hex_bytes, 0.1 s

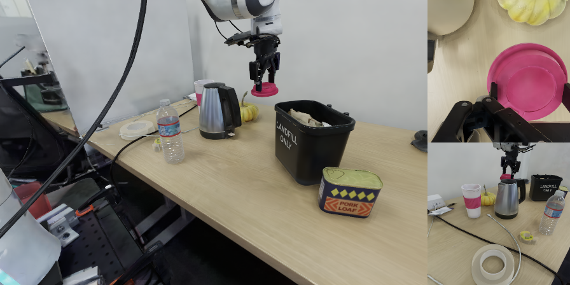R 172 186 758, 7 99 10, 72 -12 68, 74. Camera 356, -3 47 88, 100 6 0

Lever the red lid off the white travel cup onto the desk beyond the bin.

75781D8438117F283BA02
